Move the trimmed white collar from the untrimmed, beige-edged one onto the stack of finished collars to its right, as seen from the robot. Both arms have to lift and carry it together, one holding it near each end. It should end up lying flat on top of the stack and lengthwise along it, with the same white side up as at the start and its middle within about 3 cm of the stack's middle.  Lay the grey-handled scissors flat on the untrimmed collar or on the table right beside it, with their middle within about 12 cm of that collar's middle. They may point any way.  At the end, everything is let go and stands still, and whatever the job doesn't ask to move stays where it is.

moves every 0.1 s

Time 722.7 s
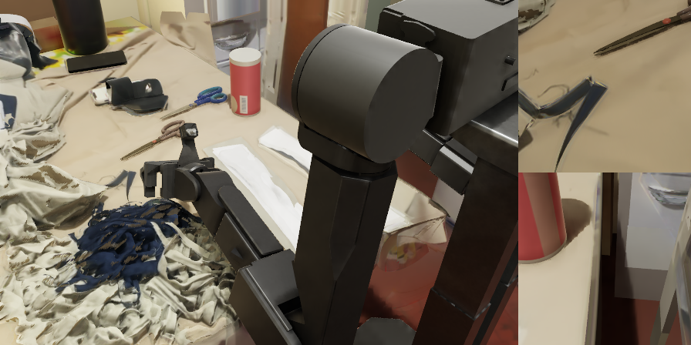C540 R535664523439537570576500565100e622660439 L451664450441537572580531550099e511657346

R500498489500496498500 L502498505498503499500
R500494479500493496500 L505497509496506498500
R501491467499490494500 L504490515495509499500
R502490463499488493500 L505486518494511499500
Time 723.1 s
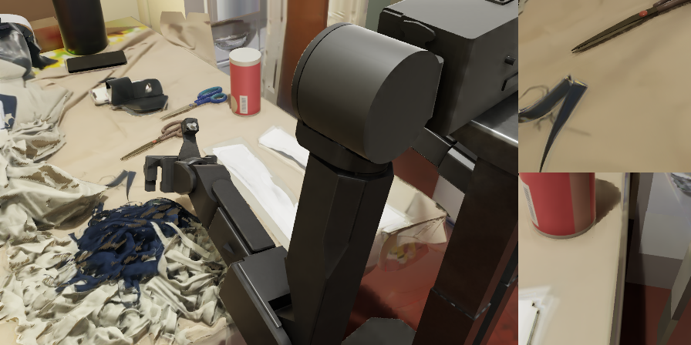C540 R534663516436542564570498571100e624660438 L453664453447543573585532543099e508657346

R502488468501489495500 L505486517496510499500
R501488468500489496500 L505487516496509500500
R501490464499489494500 L508491516494510499500
R502489466500489495500 L506489516495510499500
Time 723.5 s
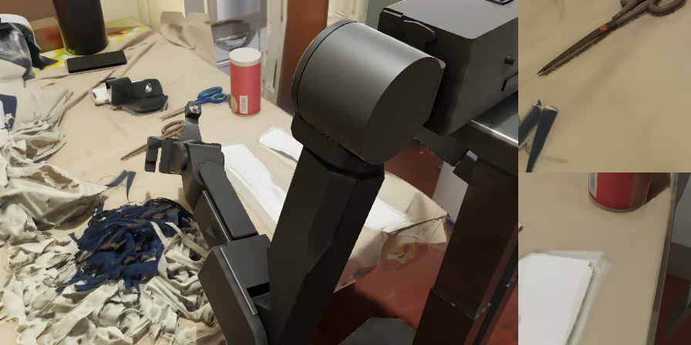C540 R535660501430550552556493582100e632658437 L456660460461551576591532525099e497654351

R501489466500489495500 L504489516495510499500
R502490465500489494500 L505492515493510498500
R500489466500489495500 L505493515494509498500
R501490465499488495500 L503495515494509498500
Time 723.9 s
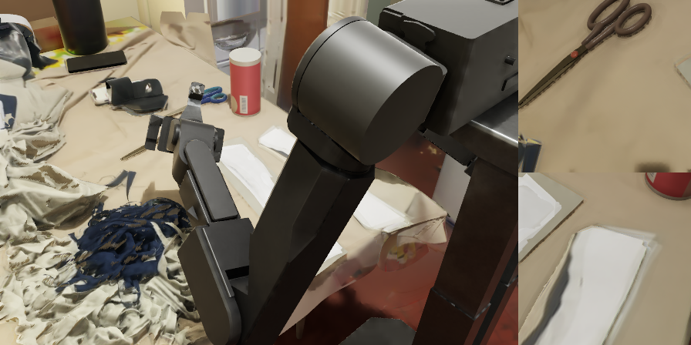C540 R535657488428557540542490590100e636656437 L459655466473558577594532509099e489651356

R501490464499487494500 L504498515492510498500
R502491468500489495500 L502498514493508499500
R501491467499489495500 L502497514493509498500
R502493463498487493500 L505500514491511497500
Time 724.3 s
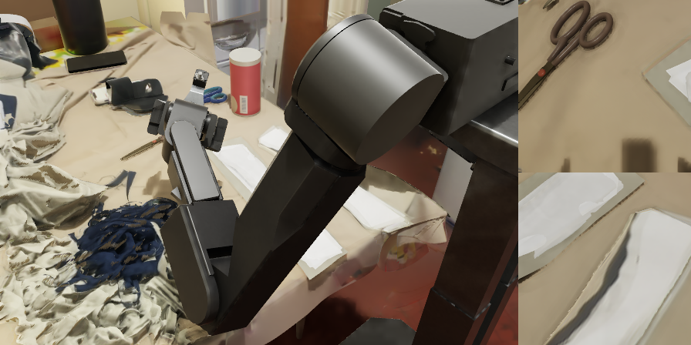C540 R535655475429565527526488596100e638655439 L462652471486566574595529492099e481648363

R500492470499489496500 L500499512493507499500
R500491471500489496500 L500498513493508498500
R501493466499486493500 L506502513491512496500
R499491475500489496500 L499501512493507499500
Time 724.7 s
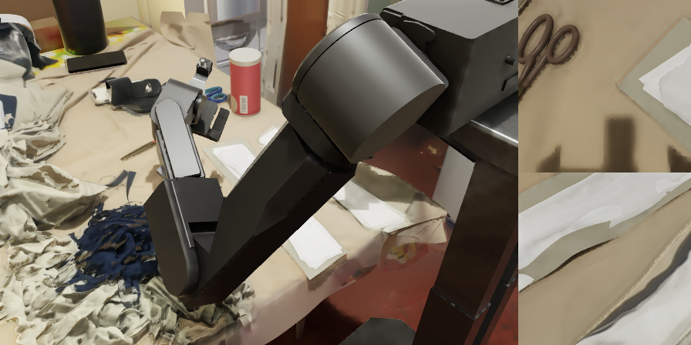C540 R537654461432572513509490599100e638655441 L464650476498572569594525476099e473643371

R497490479501491498488 L498500511494506499488
R497491472500489496488 L505504512492509498488
R496490468499489497494 L503502515492508498494
R496490469500489497481 L503499517493508497481
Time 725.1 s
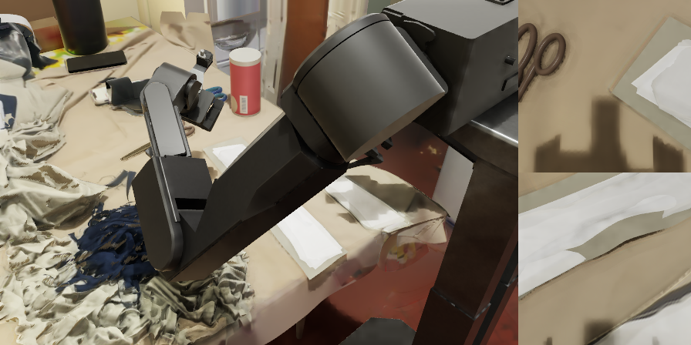C540 R538653452438578506496490599087e636656442 L464650479505578563591522465087e468638377

R495492465499488497481e484504511 L507503517492510497481
R494491467499489498491e484504513 L508505517493509497491e484478523
R497494468500487496482 L508505518493510497482e483475524
R497497467499487495482 L505508514490511498482
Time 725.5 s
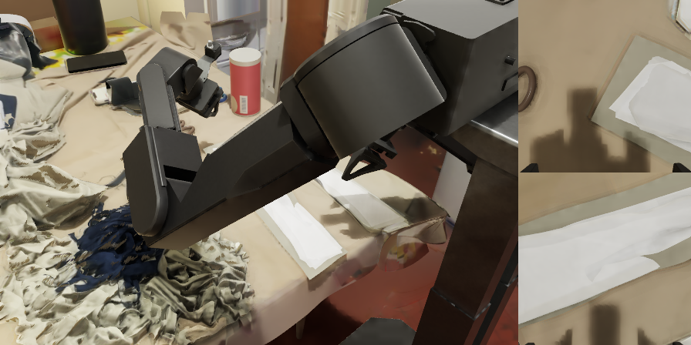C540 R537652435444582491481498598053e628656451 L469649486519583553584514447053e462629387

R500499478503486496491 L498508510491506498491
R502501483505486496482e455471585 L502507511493506498482
R501501475499490495482e447473563 L509507511494508497482e491478520
R500499479503487497491 L506505512494506497491e490475520
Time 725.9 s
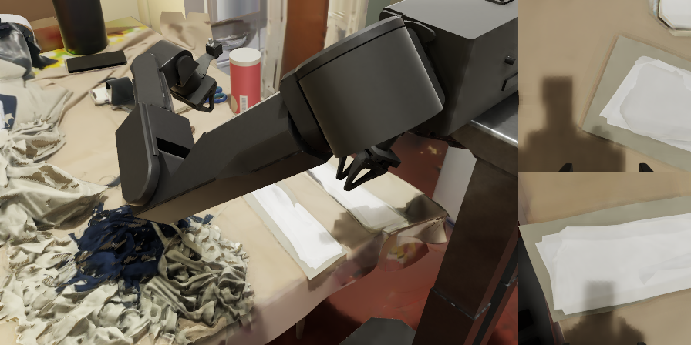C540 R536652427451586485466497594029e611647482 L470651490526586543578507438029e458622394

R501500488502492498500 L499505507494505500500
R504502487500493497500 L498506505496502499500
R501500490499495498490e474488514 L502506504496502499490
R497498494501495499490 L507504506497503499490e497486512
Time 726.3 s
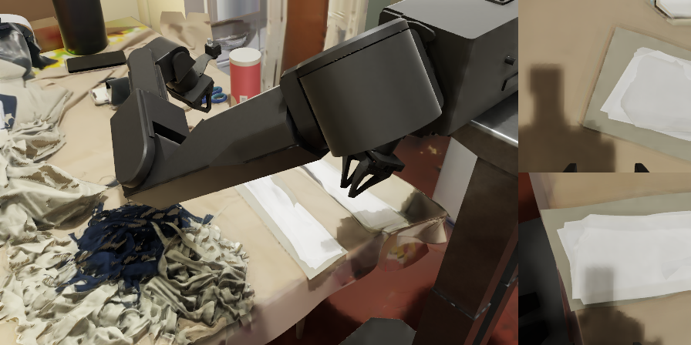C540 R538654423457588482459499591022e600642490 L469652491529588538575504434022e456617398

R496497493501496500495 L506501508498503499494e495484512
R498499491500497499500 L501501504497503500500
R498499493500496499500 L499503503497502499500
R497498494501495499500 L500505503497502499500
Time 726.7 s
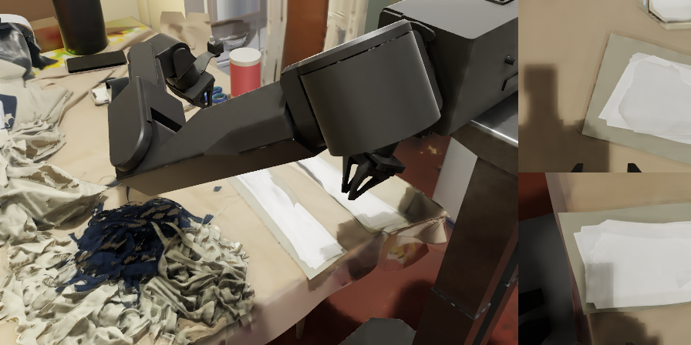C540 R539653419460589479455501589019e593639492 L469652492530589535573502431019e455612401

R498499496 L503502505
R497499499 L504500505e500494507
R498500502 L504500503e499495504
R498500502
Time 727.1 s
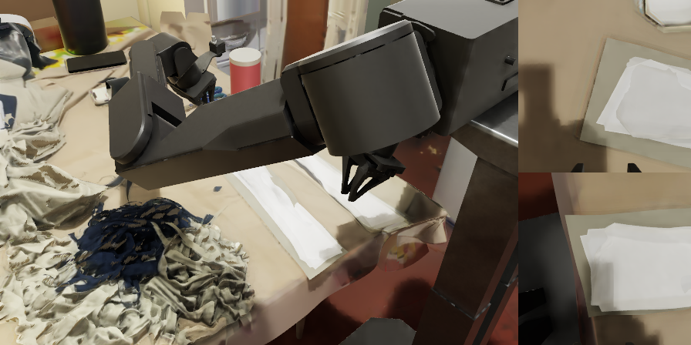C540 R538653418460589478454501589019e591638493 L471652493531589534572502430019e455611402

R498500502
R498500502
R498500502
hold
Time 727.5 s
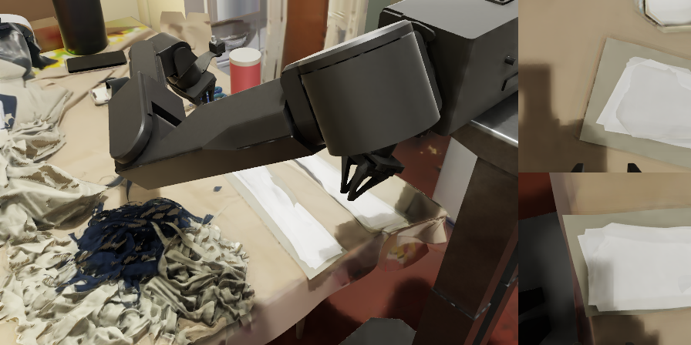C540 R538653419460589479453500589019e590638493 L471652493531589534572501430019e455611403

hold
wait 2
R494512494502500497500 L507513504497500503500
R488525489504499493500 L513526509494499506500
R485526488504498493500 L518528510493500506500
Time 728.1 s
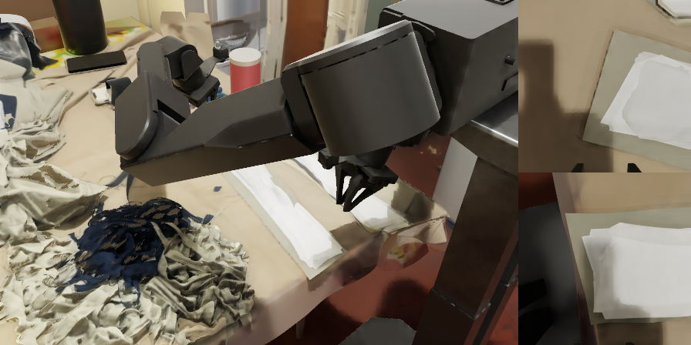C540 R535658416465592481452501588019e583637492 L472657496526592530573502432019e457611406

R485526491505499493500e465493493 L521530508493501504500
R488530490505499491500e464492493 L515535506492499507500
R485526492506498494500 L514534504492498505500
R490527494503500496500 L515534502495500502500
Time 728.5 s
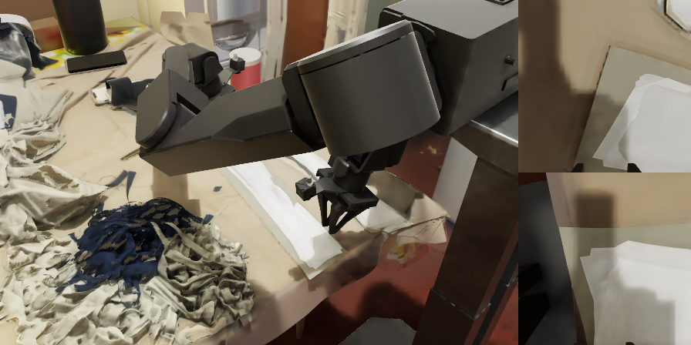C540 R530668412475596486451500587019e572635489 L477667500518596523574502432019e462613414

R497529496501500497500e490497497 L509535499497501501500e510505509
R500528497e490496499 L505535495496500500500
R500521501503499499500 L502530494496499502500
R497514500 L506523497
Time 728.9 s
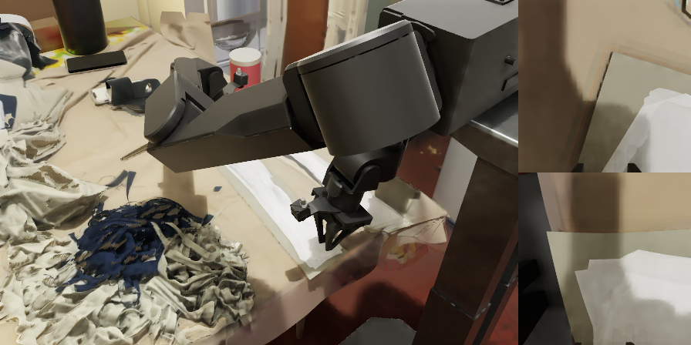C540 R530678412477597487452500587019e570634488 L478676501517596521574502433019e465613417

R499512498e492497499 L507521496
R501512497e491496499 L505520495
R500508499 L504518495
R498507500 L505517495
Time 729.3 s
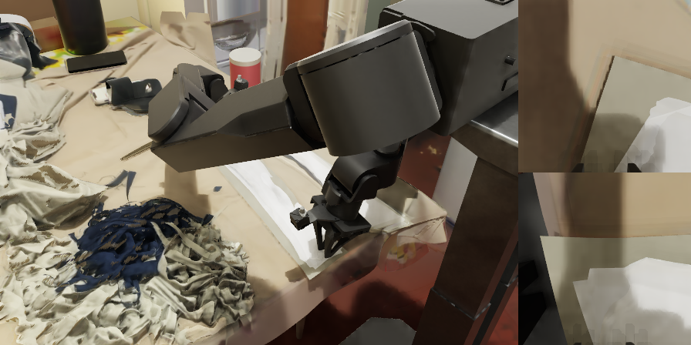C540 R530682412477597487451500587019e568633488 L478680501517596521575502433019e466614418

R499505499 L506514496
R501507499e496498499 L506514495
R502508498e496499499 L505515495
R501506500 L505514495
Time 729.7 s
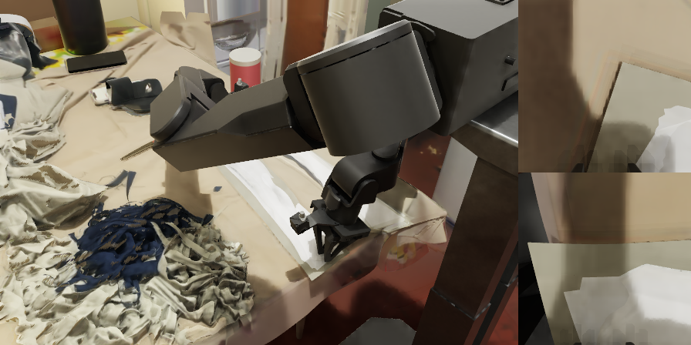C540 R530684411478597487451501587019e567633488 L478682501517596522575502433019e467614419

R499502500 L506512495
L506509496
L506508496
L506508495
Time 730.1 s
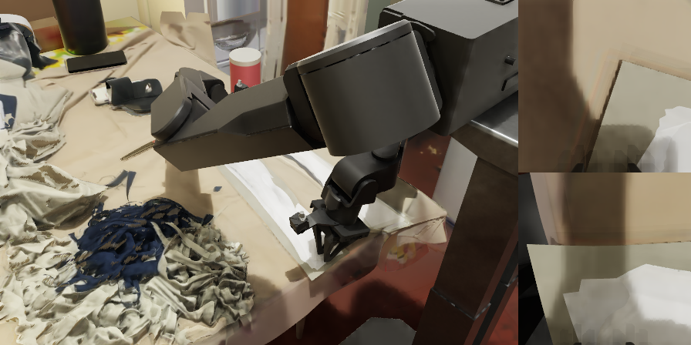C540 R530684411477596487451501587019e567633488 L478683501516596521575502434019e467614419

L506508495
L506507497
L505505498
L504504497
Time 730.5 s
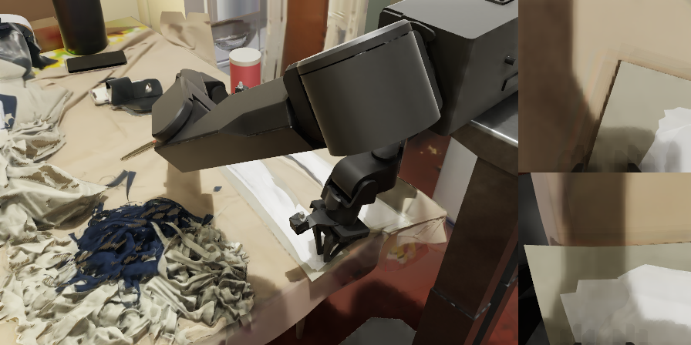C540 R530685411477596487451500587019e567633488 L478684500516596521574502433019e467614419

L504504497
L504504498
L502497499
L501490500
L502490498
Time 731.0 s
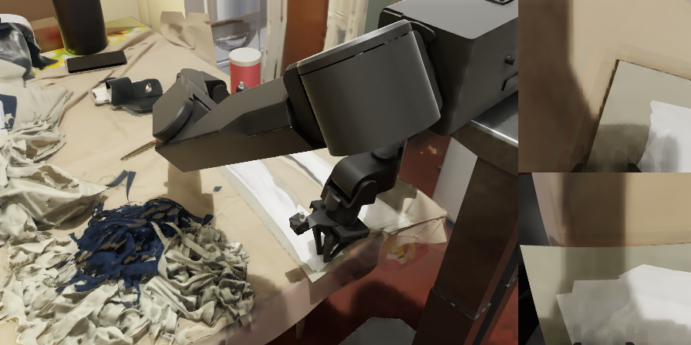C540 R530685411477596487451500587019e567633488 L479683500516597518574501433019e467615419

L502492497
L504494496
L498494495
L495490500
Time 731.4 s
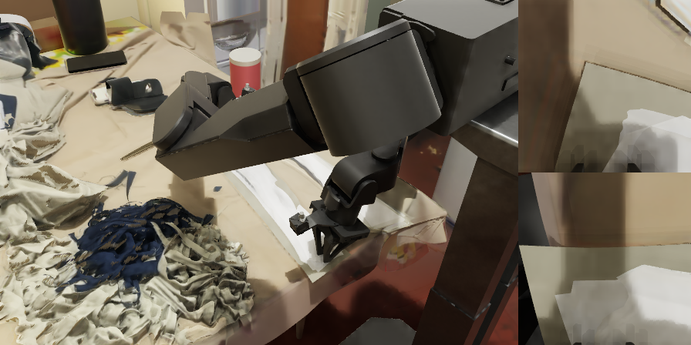C540 R530685411477596487451500587019e567633488 L482684498516597518573500432019e467617417

L494491502
L495492503
L494492503
L494492503
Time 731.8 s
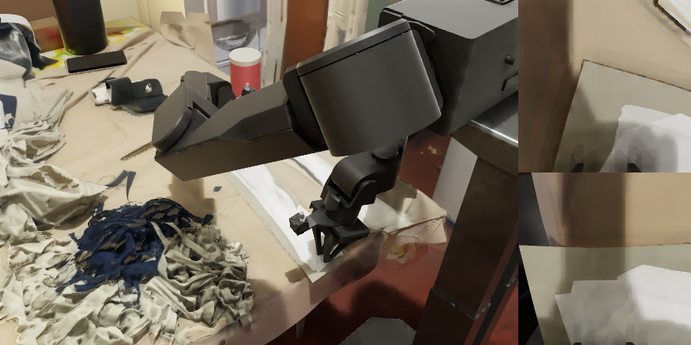C540 R530685411477596487451500587019e567633488 L482683498517597518573500432019e467617416

L494492503
L494494502
L496495502
L498496502
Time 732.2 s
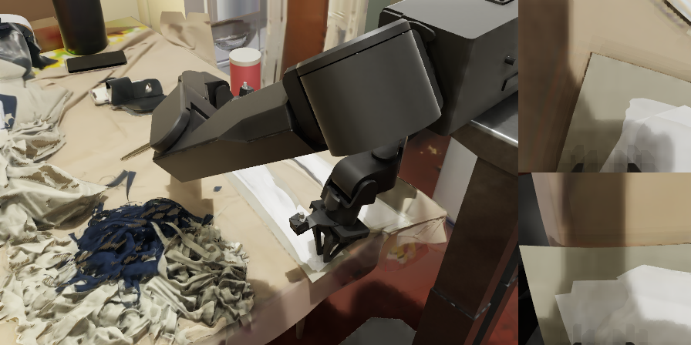C540 R530685411477596487451500587019e567633488 L481683497517597519574500432019e467617416

L499497502
L499498501
L498498501
L499498501
L498498501
L499498501
hold
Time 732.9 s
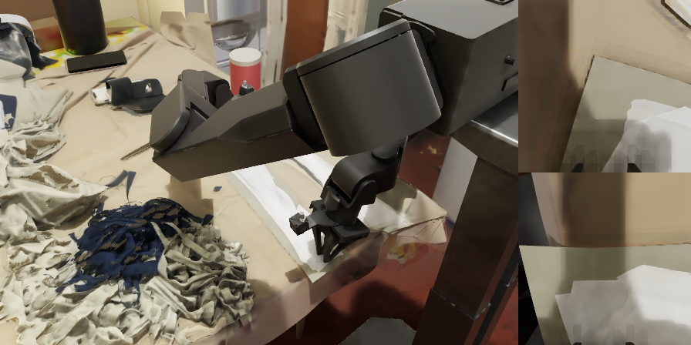C540 R530685411477596487451500587019e567633488 L481682498517597519574500432019e466617416

hold
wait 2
L500503500
L500506500500501500500
L498509499
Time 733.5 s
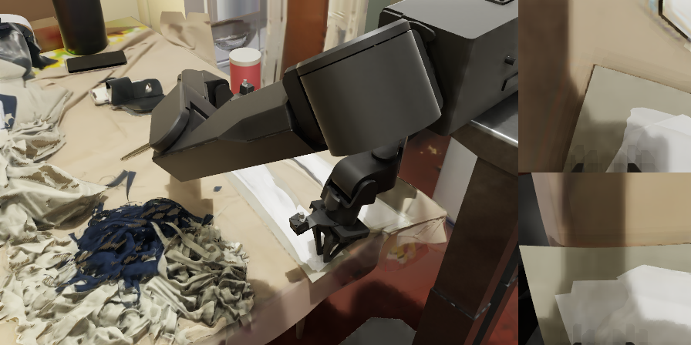C540 R530685411477596487451500587019e567633488 L481682499519596521574501432019e466616416

L497510498
L498512497
L500511497
L501510497
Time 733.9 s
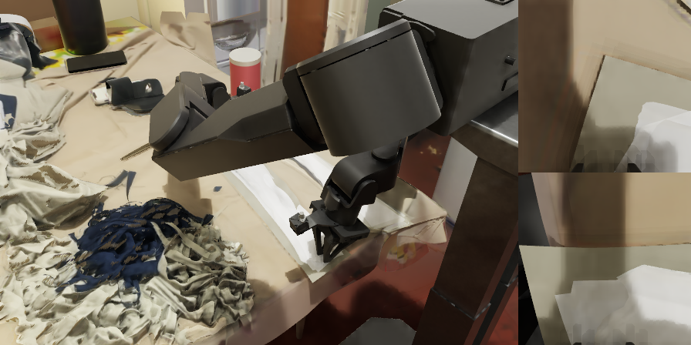C540 R530685411477596487451500587019e567633488 L480683498518596521574501433019e466616416

L502508498
L503507498
L503507498
L503507499
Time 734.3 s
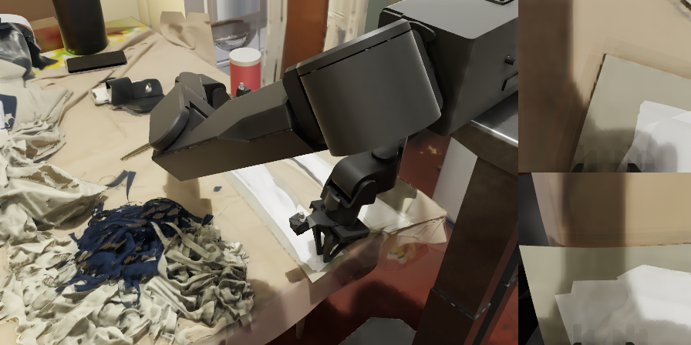C540 R530685411477596487451500587019e567633488 L479684498518596521574501433019e466616416

L503507498
L503505499
L502505498
L502505498
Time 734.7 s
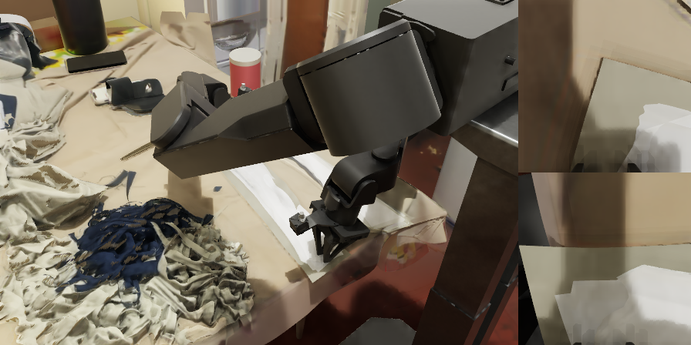C540 R530685411477596487451500587019e567633488 L480684499517596520573501432019e467616417

L501503498
L501504498
R500501500500500500481 L501503499500500499481
R500501500500500500481 L501503498500500500481
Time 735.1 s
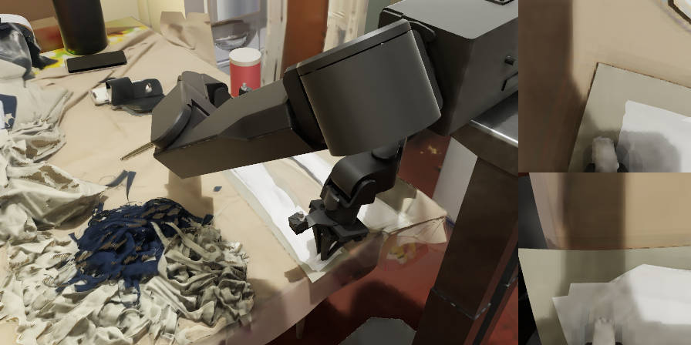C540 R529684411477596487451500587009e567633488 L481684499518596521573501431009e467616417

R502502500500500499492 L498504498499499500492
R502501500500500499493 L499503497499500500493
R502501500500500499493 L498503497499499500493
R502501499 L498503498
L499503497
L499503497
L499503497
R502501500 L499503497
R502501500 L499503497
